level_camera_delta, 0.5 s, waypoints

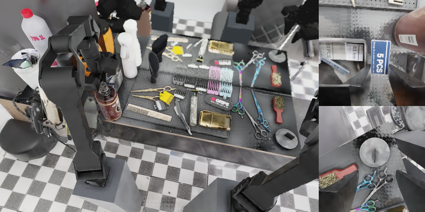R 474 584 291, 0 100 0, -60 0 -80, 51. L -211 633 486, 9 98 -15, -19 -13 -97, 21. Camera 709, 1 85 52, 100 -1 0

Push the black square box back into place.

R500500500500500500499 L501500508501501501497
